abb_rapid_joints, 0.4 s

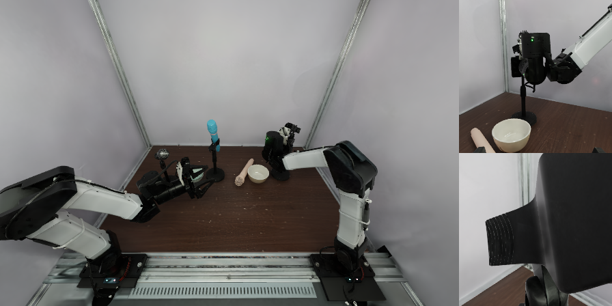R joints 32 112 70 40 81 2, 464 -308 245, 65 -76 0, -76 -65 1, 24. L joints -48 81 21 71 17 -3, 220 81 249, 41 -89 18, -91 -42 0, 73. Camera -187 11 670, 79 -2 -62, -1 -100 2
T_ROB_R: MoveAbsJ [31.7,112.4,70.1,39.7,81.1,2.2], vmax, fine, tool0;
T_ROB_R: g_MoveTo 23.9;
T_ROB_L: MoveAbsJ [-48.4,81.0,21.0,70.8,16.7,-3.0], vmax, fine, tool0;
T_ROB_L: g_MoveTo 73.3;

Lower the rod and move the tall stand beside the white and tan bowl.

T_ROB_R: MoveAbsJ [32.2,110.7,68.8,36.6,78.2,1.5], vmax, fine, tool0;
T_ROB_R: g_MoveTo 40.1;
T_ROB_L: g_MoveTo 74.4;
